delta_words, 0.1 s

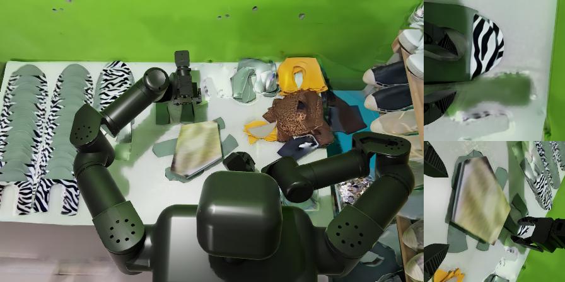R 32 1115 296, -46 68 57, 75 -5 66, 94. L -92 1189 555, -1 98 18, 100 0 8, 54. Camera 1207, 0 95 32, 100 0 0

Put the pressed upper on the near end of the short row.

R right 0 L left 1 down 9 near 1 tipaway 0 close 30
